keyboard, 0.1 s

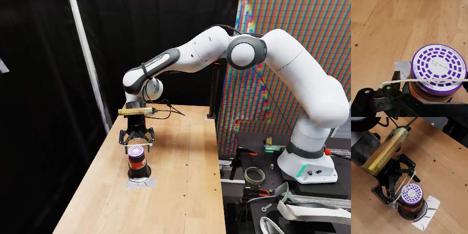R -157 618 603, 9 65 -76, -99 2 -10, 88. Camera 730, 0 58 81, 100 0 0

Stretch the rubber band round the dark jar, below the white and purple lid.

> s2 i1 x1
